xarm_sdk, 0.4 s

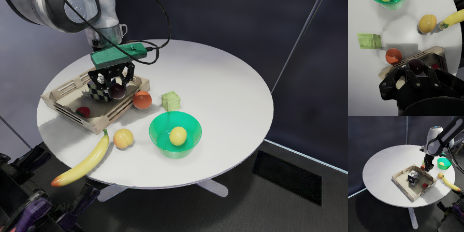R 549 -13 98, -3 -1 -100, -91 41 3, 48. Camera 243 -423 463, 61 37 -71, 53 -85 1
arm.set_servo_cartesian([549.2, -13.1, 98.4, 178.5, -1.1, -114.5])
arm.set_gripper_position(462)

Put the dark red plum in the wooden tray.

arm.set_servo_cartesian([533.0, 35.8, 73.9, 180.1, 0.0, -104.2])
arm.set_gripper_position(79)
